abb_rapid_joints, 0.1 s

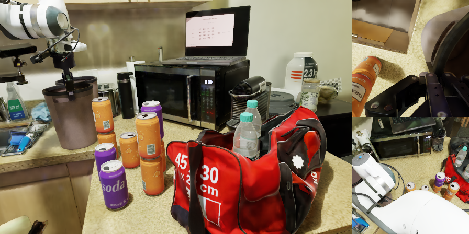R joints 11 5 37 -112 -3 118 66, 389 433 230, 1 3 -100, 26 96 3, 6. Camera 95 -487 438, 63 70 -33, 73 -68 -5
MoveAbsJ [11.2,4.7,37.5,-112.3,-2.5,118.1,65.6], vmax, fine, tool0;
g_MoveTo 5.6;

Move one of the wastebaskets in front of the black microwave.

MoveAbsJ [10.7,1.8,36.9,-113.3,0.6,118.6,63.2], vmax, fine, tool0;
g_MoveTo 0.0;
